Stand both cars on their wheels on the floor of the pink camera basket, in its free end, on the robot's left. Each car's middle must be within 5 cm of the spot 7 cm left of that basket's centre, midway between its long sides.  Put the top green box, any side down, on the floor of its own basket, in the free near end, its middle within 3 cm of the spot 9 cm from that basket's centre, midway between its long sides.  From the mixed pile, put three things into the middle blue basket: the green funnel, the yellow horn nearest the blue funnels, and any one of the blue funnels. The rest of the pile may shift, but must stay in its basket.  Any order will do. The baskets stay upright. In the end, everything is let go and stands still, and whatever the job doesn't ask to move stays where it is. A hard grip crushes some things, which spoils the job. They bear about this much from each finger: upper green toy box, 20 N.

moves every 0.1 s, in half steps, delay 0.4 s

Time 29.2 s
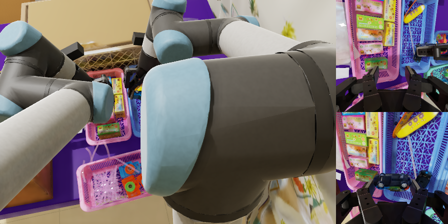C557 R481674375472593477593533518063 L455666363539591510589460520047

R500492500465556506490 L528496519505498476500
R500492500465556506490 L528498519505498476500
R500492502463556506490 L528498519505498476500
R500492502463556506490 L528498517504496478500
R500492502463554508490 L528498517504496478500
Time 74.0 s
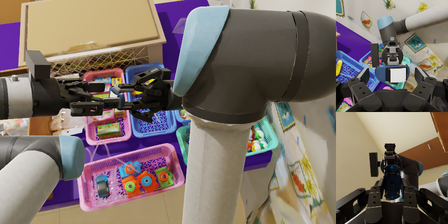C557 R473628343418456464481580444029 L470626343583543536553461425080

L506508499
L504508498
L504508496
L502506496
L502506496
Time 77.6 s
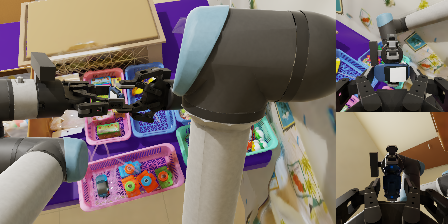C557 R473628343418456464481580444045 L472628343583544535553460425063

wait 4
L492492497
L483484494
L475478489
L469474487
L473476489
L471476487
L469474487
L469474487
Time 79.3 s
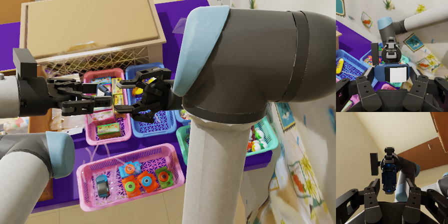C557 R473628343418456464481580444046 L466623341583544535553460425063

R512494501525498454500 L496496498
R514494503527498451500
R514494503530498449500
R513494505530496449500
R513494505530496449500
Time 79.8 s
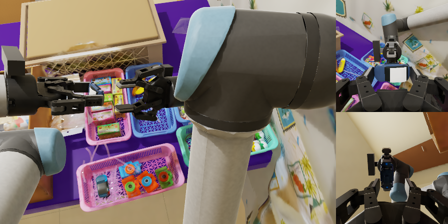C557 R474628343415465461489584447046 L463620340583544535553460425063

R512494505522498460500
R512494505522498462500
R512496503520498464500
R512496503520498468500
R510496503520498468500
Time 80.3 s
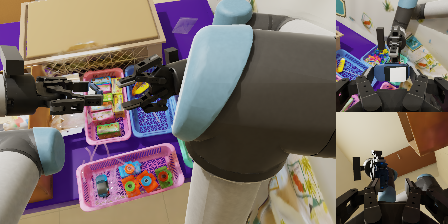C557 R475627343410494456513591461046 L462620339583544535553460425063

R510496503519498470500
R510496501517498472500
R508496501515498473500
R508498501515498475500
R506498501515498475500
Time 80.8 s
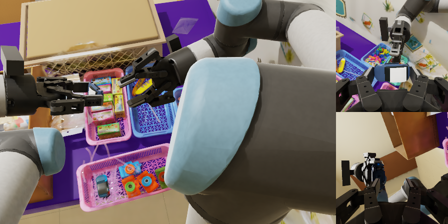C557 R477626344412515456530591471046 L462620339583544535553460425063

R506498501514498477500
R506498499513498477500
R504498498512498479500
R504498498512498479500
R504498500512498479500
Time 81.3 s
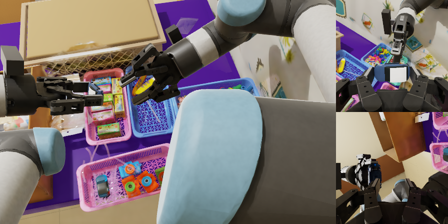C557 R479626344415531457543588478046 L462620340583544535553460425063

R506498501512498479500
R506496501513498477500
R506496501512498479500
R504496500510498485500
R502498500507500491500
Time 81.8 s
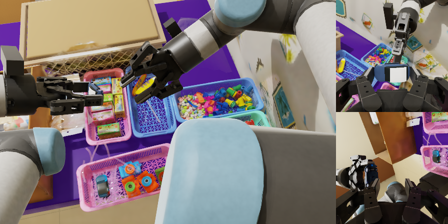C557 R480625345420543458553584484046 L462620340583544535553460425063

R500498500505500494500
hold
hold
hold
hold
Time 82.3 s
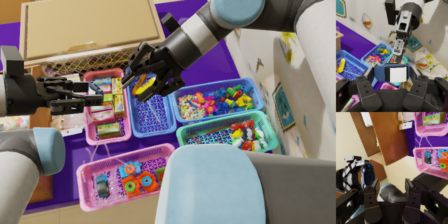C557 R481625345424552460560579488046 L462620340583544535553460425063

hold
hold
hold
L502508500498500502490
L512530499495502510490
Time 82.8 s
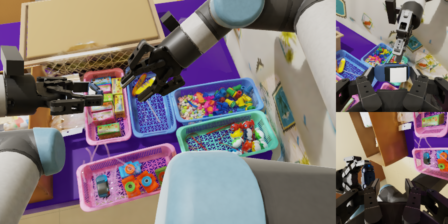C557 R481625345425553461561579489046 L462620340583544535553460425063

L525562495490506519490
L538602486484512533490
L549640475479518546490
L553670459475524560490
L548694445474530572490
L536704429477536582490
L519706418480544590490
L499696411486550595490
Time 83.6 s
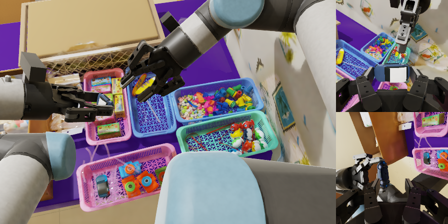C557 R481625344425553461561579489046 L467631338578555529555462426063

L479678413490554595490
L462654422496556594490
L453628435501554587490
L449600448504552577490
L454572463505544563490
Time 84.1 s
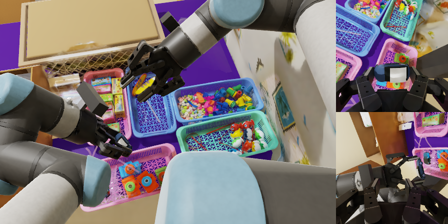C557 R480625344425553461561579489046 L472662328551586508553476419062

L462548476505534547490
L475528487505522531490
L485514494502514516490
L492506497501508508490
L496502498
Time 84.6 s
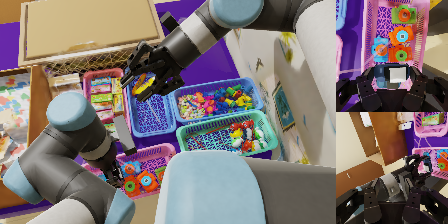C557 R480625344425553461561579489046 L466681319510599499536495407062

hold
hold
hold
hold
hold
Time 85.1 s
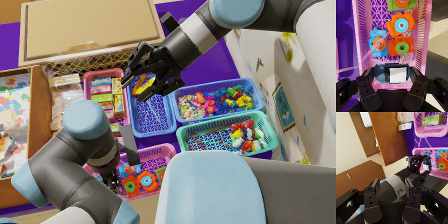C557 R481625344425553461561579489046 L463684317500600500529500404062

L500506500
L500514500
L500522502
L500528502
L500532502
L500532502
L500530500
L500522500
L500520500
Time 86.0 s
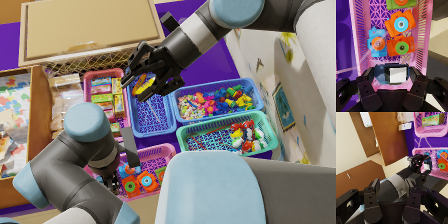C557 R481625344425553461561579489046 L463686317500600500528500404062

L500520500
L500520500
L500520502
L500518502
L500516502
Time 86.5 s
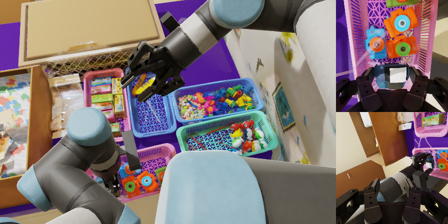C557 R481625344425553461561579489046 L463690317500600500528500404062

L500514500
L500514500
L500512500
L500512500
L500512502
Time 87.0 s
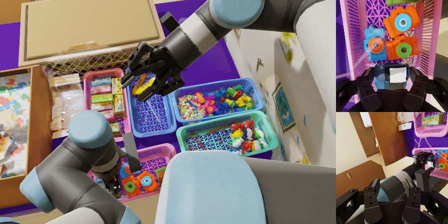C557 R481625344425553461561579489046 L463692317500600500528500404062

L500510502
L500510502
L500510500
L500510500
L500510500
